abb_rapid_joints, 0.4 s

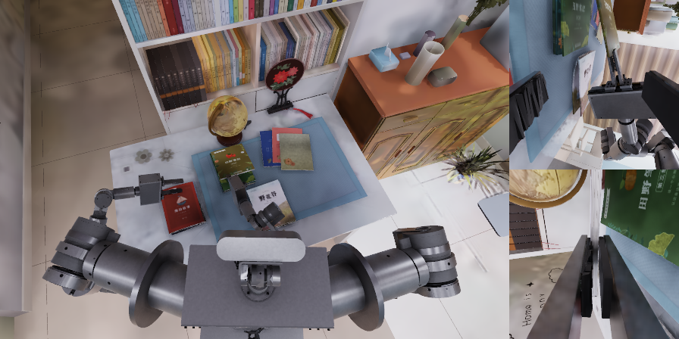R joints 110 -116 -108 -70 -46 35 115, 453 120 139, 84 41 -35, -32 -15 -94, 4. L joints 90 68 -99 -113 -75 71 -44, 398 333 158, 30 -91 -29, 20 -24 95, 67. Camera -146 24 1358, 47 -1 -88, 1 -100 2
T_ROB_R: MoveAbsJ [109.5,-115.9,-107.6,-69.8,-46.3,35.5,114.8], vmax, fine, tool0;
T_ROB_R: g_MoveTo 4.5;
T_ROB_L: MoveAbsJ [89.5,68.1,-99.3,-112.8,-74.6,71.1,-43.5], vmax, fine, tool0;
T_ROB_L: g_MoveTo 66.7;

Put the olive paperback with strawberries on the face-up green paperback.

T_ROB_R: MoveAbsJ [113.1,-114.0,-111.4,-68.8,-40.2,44.8,114.6], vmax, fine, tool0;
T_ROB_R: g_MoveTo 31.7;
T_ROB_L: g_MoveTo 66.3;
